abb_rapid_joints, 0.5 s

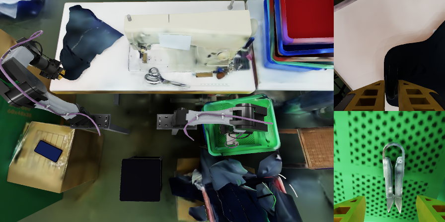R joints -95 147 57 9 -3 79, -20 -569 -214, 3 -16 -99, -12 98 -16, 46. L joints 34 96 61 -50 0 -32, 248 396 51, 6 4 -100, 91 -41 4, 9. Camera -122 -199 873, 20 2 -98, 1 -100 -2
T_ROB_R: MoveAbsJ [-94.5,146.6,56.9,8.7,-2.7,78.5], vmax, fine, tool0;
T_ROB_R: g_MoveTo 46.3;
T_ROB_L: MoveAbsJ [33.8,96.5,60.6,-50.4,-0.1,-31.9], vmax, fine, tool0;
T_ROB_L: g_MoveTo 9.1;

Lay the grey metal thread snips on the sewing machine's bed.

T_ROB_L: MoveAbsJ [33.5,95.8,61.2,-51.8,-0.1,-32.3], vmax, fine, tool0;
T_ROB_L: g_MoveTo 0.0;
